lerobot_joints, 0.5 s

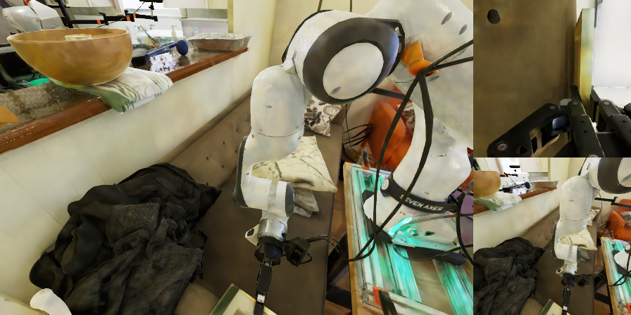R joints 20 59 -4 -129 103 90 -96, 294 345 242, -9 99 -9, 0 9 100, 12. Camera 310 481 802, 28 -73 -63, -93 -37 2
{"j1.pos": 19.6, "j2.pos": 58.6, "j3.pos": -4.0, "j4.pos": -129.2, "j5.pos": 102.9, "j6.pos": 90.2, "j7.pos": -96.1, "grip.pos": 14}

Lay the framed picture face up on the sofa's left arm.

{"j1.pos": 18.8, "j2.pos": 60.9, "j3.pos": -4.0, "j4.pos": -127.1, "j5.pos": 100.7, "j6.pos": 88.5, "j7.pos": -97.1, "grip.pos": 0}
